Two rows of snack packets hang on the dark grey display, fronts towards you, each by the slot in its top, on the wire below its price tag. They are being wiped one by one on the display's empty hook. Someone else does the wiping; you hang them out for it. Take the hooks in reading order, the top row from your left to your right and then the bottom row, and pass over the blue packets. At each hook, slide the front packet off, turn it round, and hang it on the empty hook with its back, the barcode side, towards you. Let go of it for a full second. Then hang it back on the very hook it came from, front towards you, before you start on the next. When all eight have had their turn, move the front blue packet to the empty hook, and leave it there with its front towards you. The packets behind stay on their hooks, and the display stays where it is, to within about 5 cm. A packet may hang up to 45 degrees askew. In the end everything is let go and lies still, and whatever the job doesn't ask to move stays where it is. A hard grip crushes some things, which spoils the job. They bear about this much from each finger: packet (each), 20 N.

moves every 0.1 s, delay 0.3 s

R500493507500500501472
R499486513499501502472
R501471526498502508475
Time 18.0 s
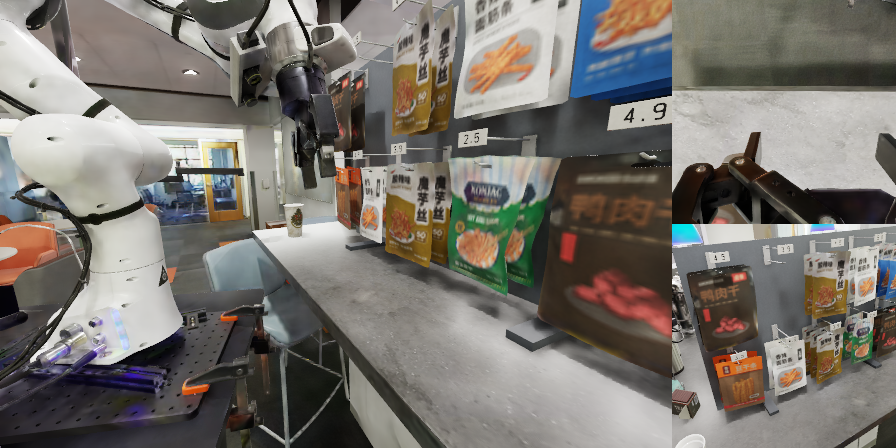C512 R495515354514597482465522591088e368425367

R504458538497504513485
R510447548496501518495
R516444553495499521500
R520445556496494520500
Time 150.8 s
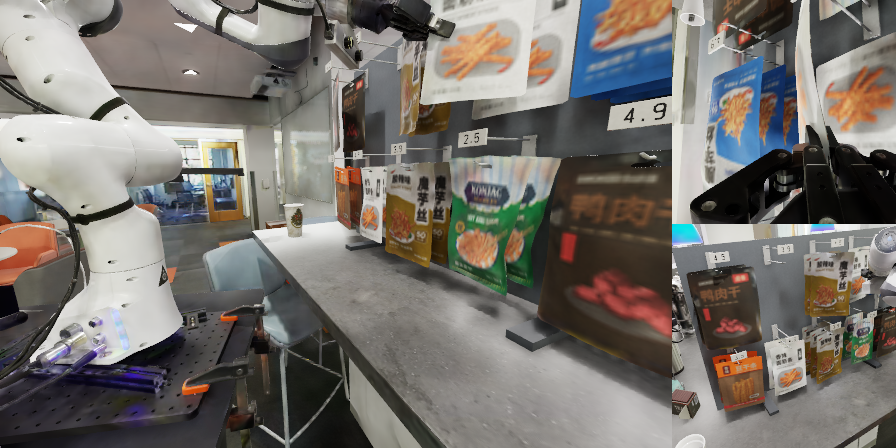C512 R552452376582547466538500592007e385420383

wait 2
R504500502
R507500503
R511500505
R514500506
R518500506
R521500505
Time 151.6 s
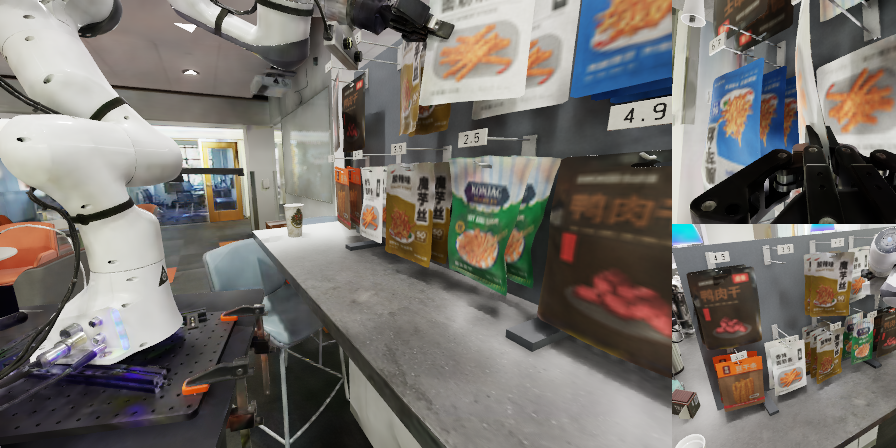C512 R551452377582547466539500592007e385420384

R519499504
R519499503
R519500503
R518500503
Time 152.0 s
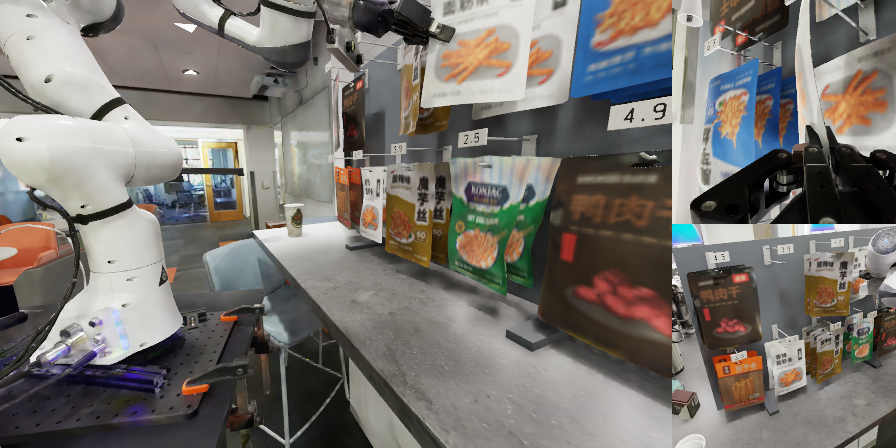C512 R553453378582547466538500592007e386420384

R518502504
R517503504
R516502503
R514501502
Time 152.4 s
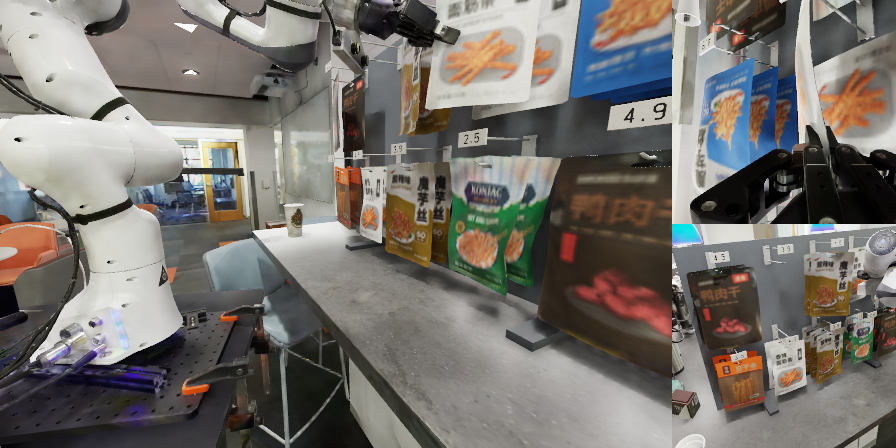C512 R555454379582547466538500592007e389419384

R512500502
R511500501
R510500501
R509500501
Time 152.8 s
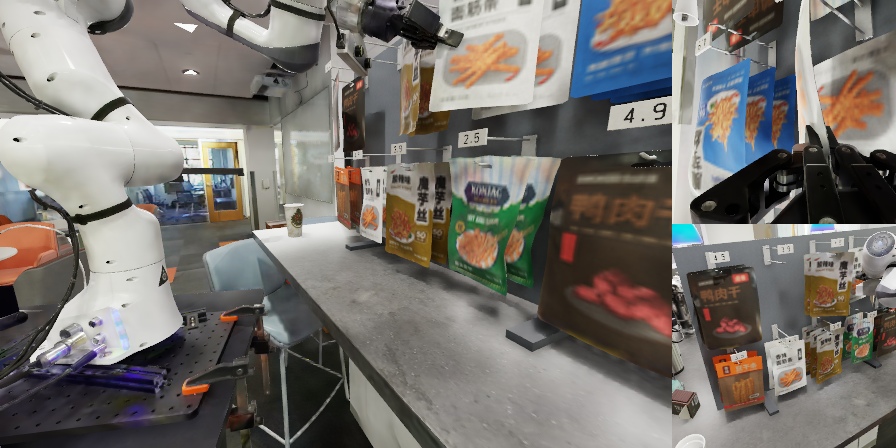C512 R557454380582547466539500592007e391419384

R507499501
R504499501
hold
hold
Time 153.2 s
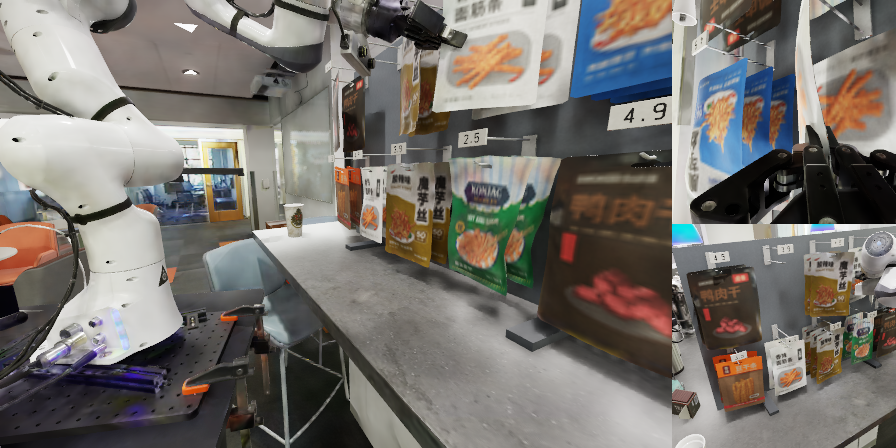C512 R559455380582547466538500592007e393418384

R498499500
R498500499
R498500499
R498500499
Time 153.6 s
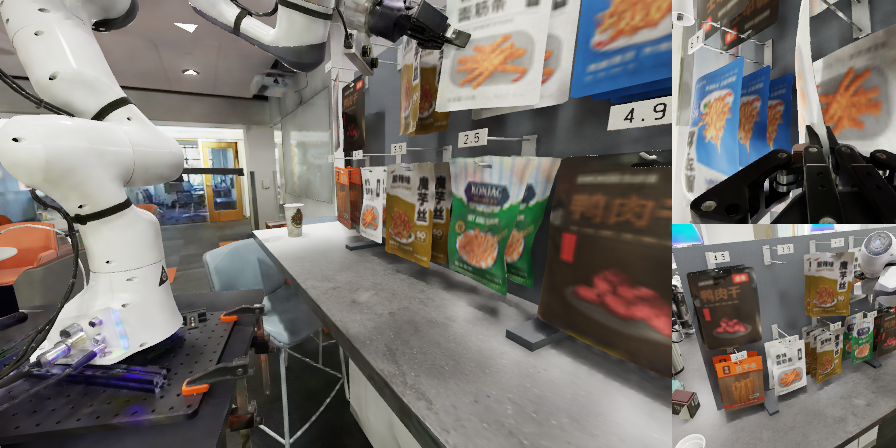C512 R560454380582547466538500592007e394418383

R498500499
R498500499
R498500499
R498500499
R498500499
R498500499
R498500499
R498500500
R498501500
R498501500
R498501500
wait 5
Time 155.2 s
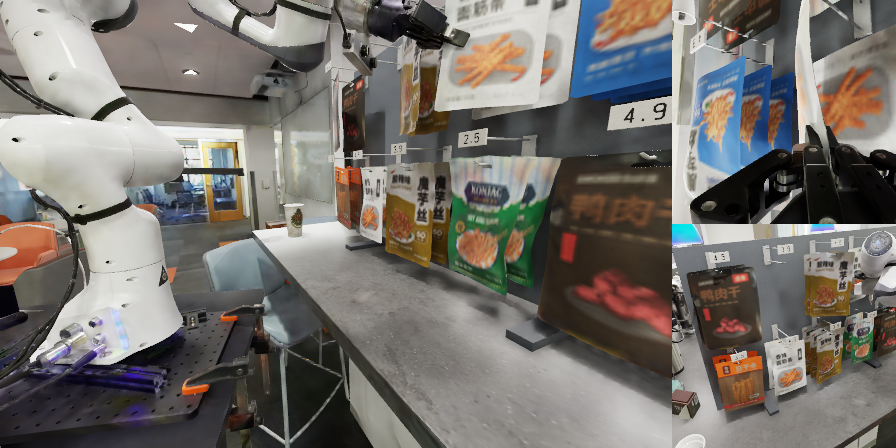C512 R559454380582547466539500592007e393418384

R501500500501500500527
R501500500501500500527
R501500500501500500524
R501501500500500501515
R501501500500500501506
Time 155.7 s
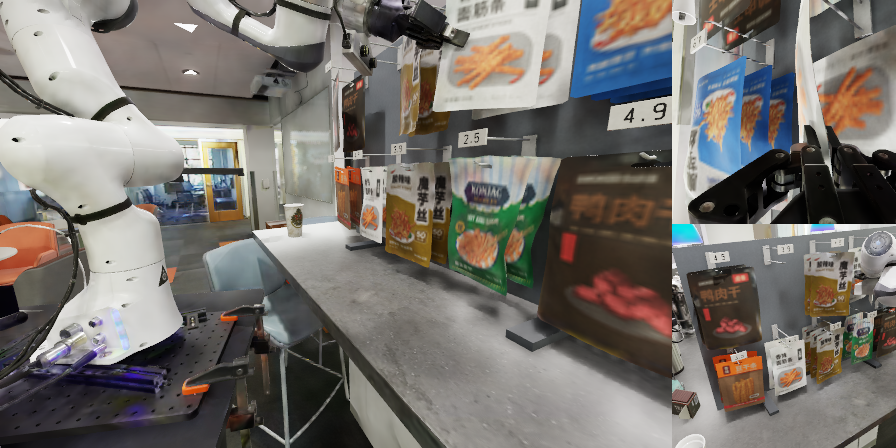C512 R559454380582547466539500592014e393418384

hold
hold
hold
R501501501
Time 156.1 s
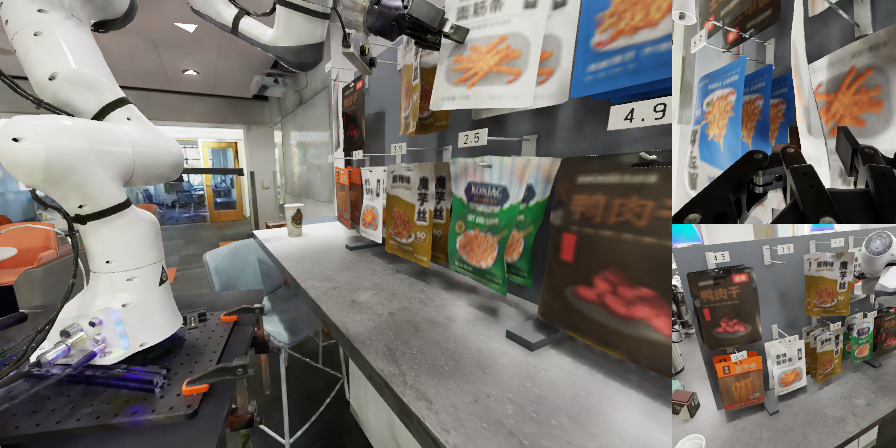C512 R559454380582547466539500592034e393418384

R501501502
R501501502
R501501502
R501492501
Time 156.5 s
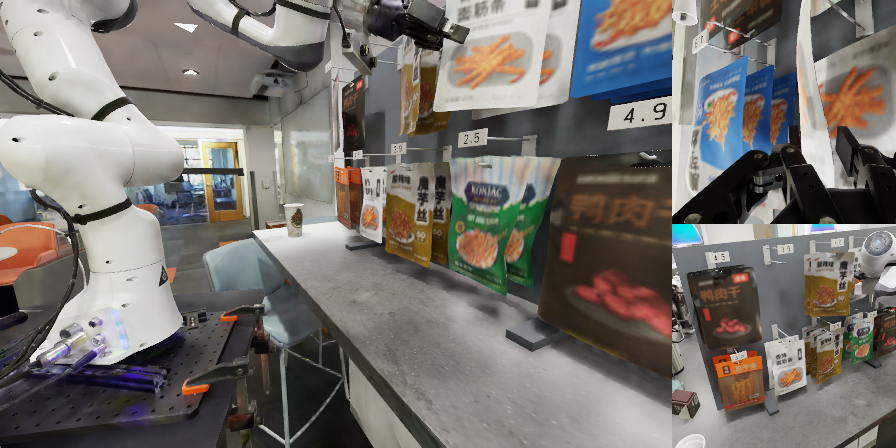C512 R559454379581547465539500592034e393418384

R501483501
R501467500501499501500
R501455499
R501448499501500501500
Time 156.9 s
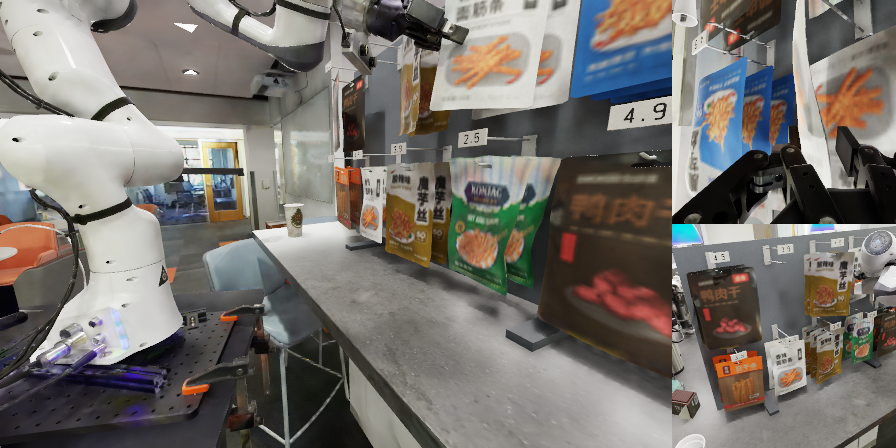C512 R559454380581547466539500592034e393418383

R501446499500500502500
R503452502
R505459505
R509472509
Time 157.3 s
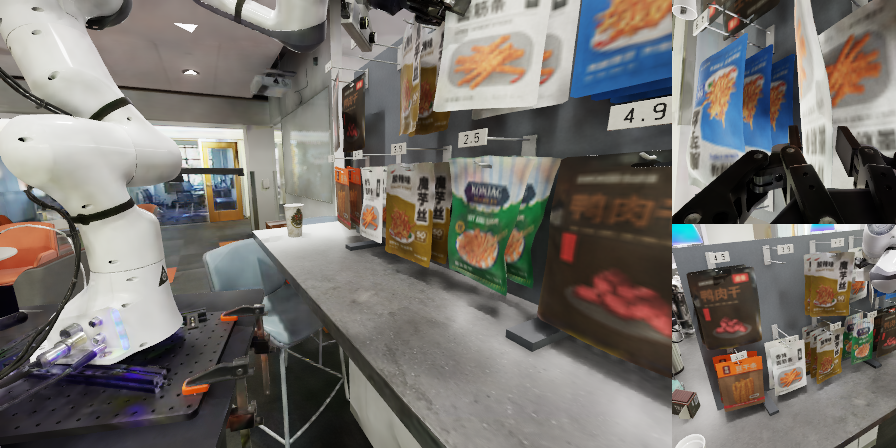C512 R559442379581549466539499592034e392418381

R512482511
R514490514
R515494516
R512493516
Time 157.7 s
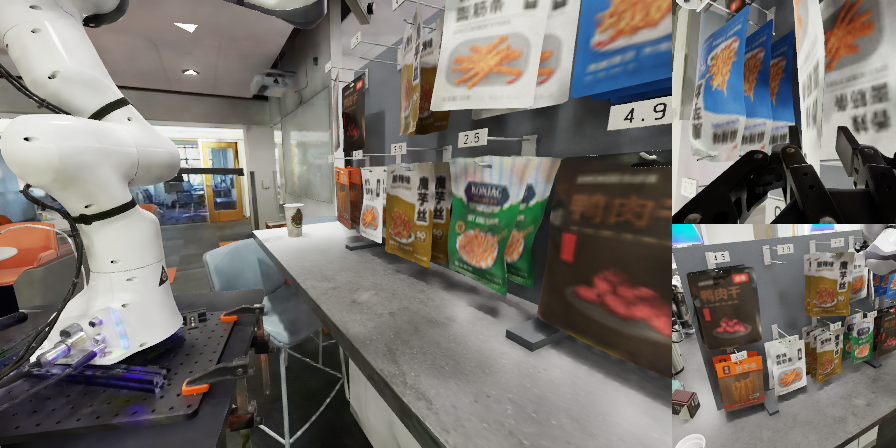C512 R559429381580550466539500592034e393418380

R508490514
R500482511
R493476508
R485472507
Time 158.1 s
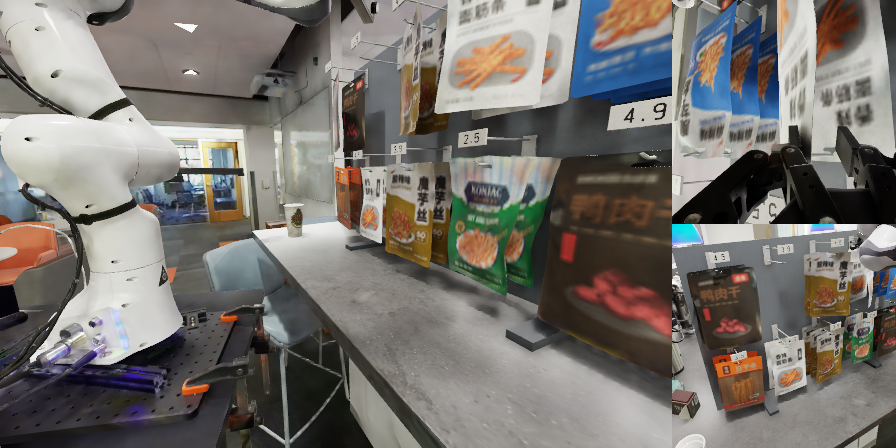C512 R561428385580551467538500593034e396418380

R478471507500500500500
R467474505
R458477503500500501500
R452484495501500502500
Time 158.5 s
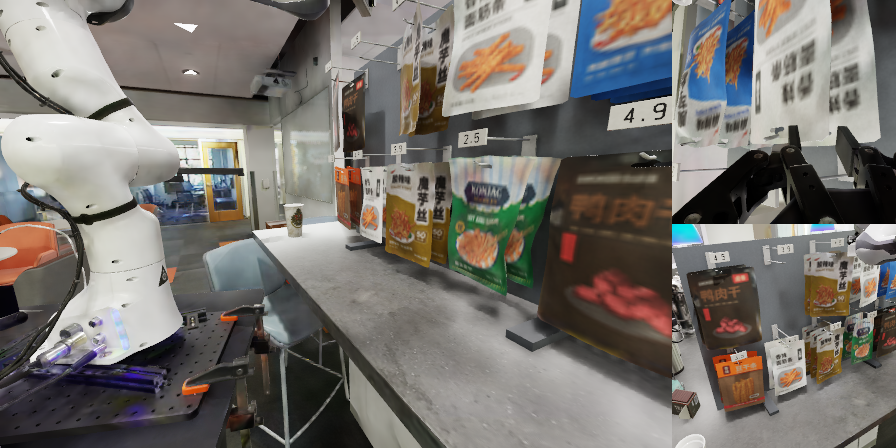C512 R559423388580551467538500592034e395418380

R448491488501500503500
R454497485
R460491496503501509500
R467484508506501515500
